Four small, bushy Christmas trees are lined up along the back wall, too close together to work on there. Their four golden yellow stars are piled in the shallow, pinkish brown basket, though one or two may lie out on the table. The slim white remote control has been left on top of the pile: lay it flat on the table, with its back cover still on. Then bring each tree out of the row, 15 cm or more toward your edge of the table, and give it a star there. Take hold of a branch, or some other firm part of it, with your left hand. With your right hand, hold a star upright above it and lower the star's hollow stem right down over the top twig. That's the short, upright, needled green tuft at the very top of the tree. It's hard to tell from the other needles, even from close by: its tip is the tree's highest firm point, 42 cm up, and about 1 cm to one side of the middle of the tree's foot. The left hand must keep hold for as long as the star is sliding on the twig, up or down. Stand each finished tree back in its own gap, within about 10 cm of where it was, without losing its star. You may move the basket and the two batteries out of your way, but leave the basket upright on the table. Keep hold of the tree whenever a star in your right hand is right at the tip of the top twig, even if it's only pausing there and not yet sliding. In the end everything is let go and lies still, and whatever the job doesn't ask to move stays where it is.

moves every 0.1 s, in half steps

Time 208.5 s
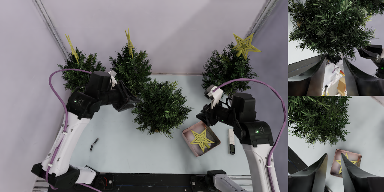C557 R559665331444555562575502566030 L489651338564560548563423513037

R563620461455512471500 L513504495498506496500
R553604462459510475500 L511504495500506496500
R551604460459508475500 L511504495500506496500
R555608462457508475500 L508506497
R561622461453510472500 L506504497
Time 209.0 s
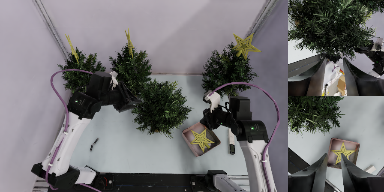C557 R567678330455568558579500562030 L490652338565560546562423512037

R551606460455508475500 L504500498
R551602456457508475500
R554602454457508473500
R562614451453510472500
R552596454456508477500
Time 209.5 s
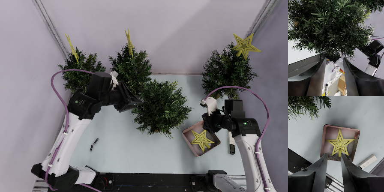C557 R575694328466581548581499558030 L490651338566559546562422511037

R552594454459506475500
R550594451459506473500
R554608448455506471500
R548588451460506477500
R544586451461504475500
